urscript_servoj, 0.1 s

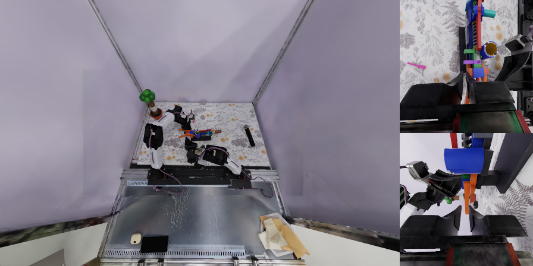R joints 75 130 54 76 73 91, 269 104 97, 100 3 1, 1 2 -100, 22. L joints -17 116 91 -49 51 56, 370 80 101, -6 -79 -61, -98 -7 18, 6. Camera -175 -4 972, 50 0 -87, 1 -100 0
servoj([1.3023, 2.2772, 0.9511, 1.3239, 1.2754, 1.5855]) # right
rq_move(192) # right
servoj([-0.2915, 2.0247, 1.5817, -0.8593, 0.8840, 0.9846]) # left
rq_move(237) # left

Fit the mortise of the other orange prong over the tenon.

rq_move(196) # right
servoj([-0.2983, 1.9928, 1.5449, -0.5793, 0.7425, 0.7125]) # left
rq_move(216) # left
